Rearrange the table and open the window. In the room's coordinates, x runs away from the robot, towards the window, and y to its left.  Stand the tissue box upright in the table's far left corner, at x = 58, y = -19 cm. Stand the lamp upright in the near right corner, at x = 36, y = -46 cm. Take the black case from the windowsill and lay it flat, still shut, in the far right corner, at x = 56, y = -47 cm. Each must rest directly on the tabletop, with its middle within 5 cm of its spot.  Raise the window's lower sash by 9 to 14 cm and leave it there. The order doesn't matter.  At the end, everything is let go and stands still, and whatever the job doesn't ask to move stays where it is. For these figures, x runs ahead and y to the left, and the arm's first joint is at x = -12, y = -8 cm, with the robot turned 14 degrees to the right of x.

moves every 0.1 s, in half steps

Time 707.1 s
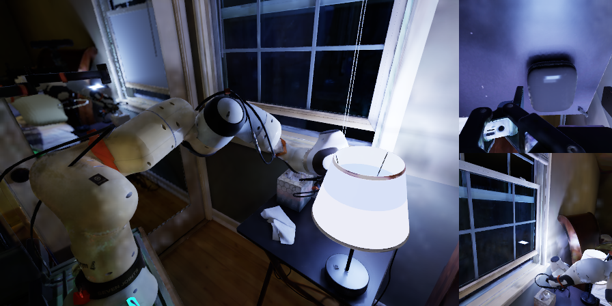C528 R608656409532590471570498571084e482552393

R441344547
R435348539497502508500
R449394516497502508500
R464440499496502506500
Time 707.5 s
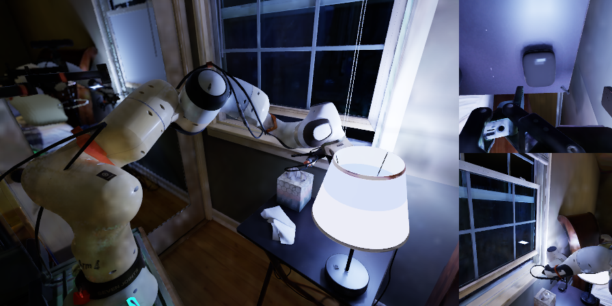C528 R601636418532591472570497571084e475538397

R481478485494502506500
R490498479494502504500
R497500482494500504500
R499496490
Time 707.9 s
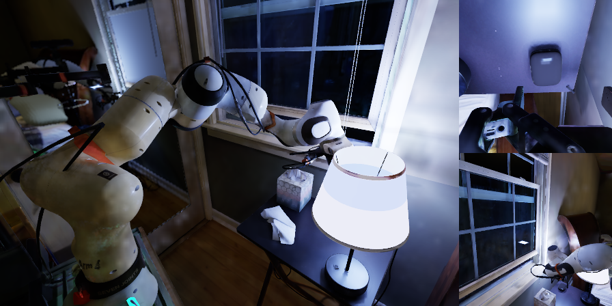C528 R599635416530591471571499570084e473535397

R502492496
R504492500
R504492504
R504496506
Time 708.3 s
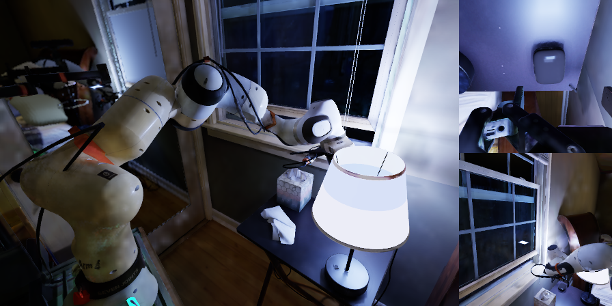C528 R599634415529591470571501570084e473535397

R504498504
R504502502
R504502500
R504504500
R504504500
R504504500
R504504500
R504504500
R504504498
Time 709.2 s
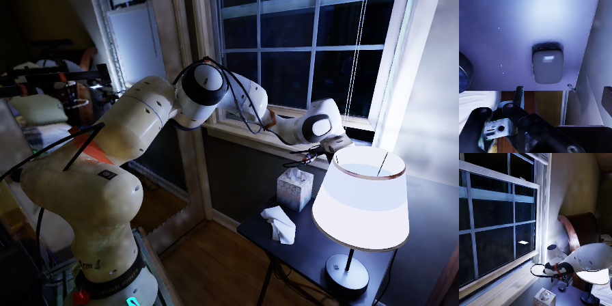C528 R599634416529591470571501571084e473535397

R502502500
hold
hold
hold
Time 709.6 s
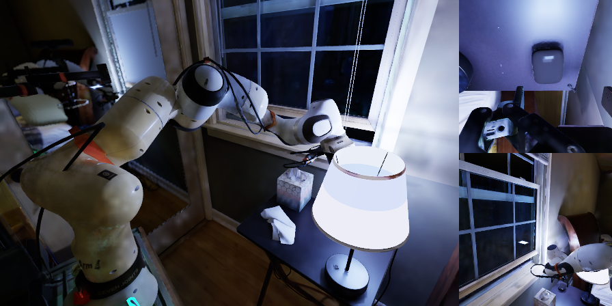C528 R599634416529591470571501571084e473536397

hold
hold
hold
hold
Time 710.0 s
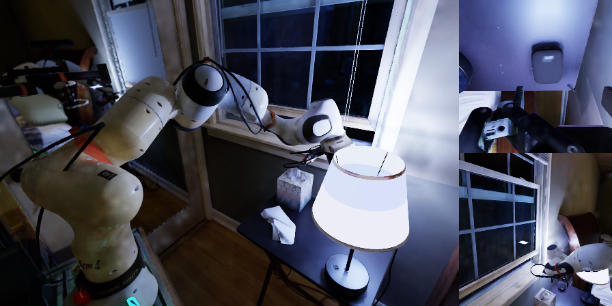C528 R599634416529591470571501571084e473536397

hold
hold
hold
hold
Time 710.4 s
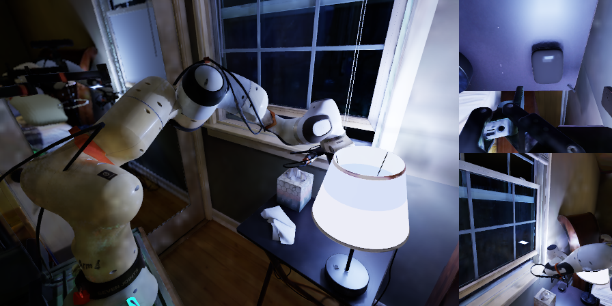C528 R599634416529591470571501571084e473536397

done
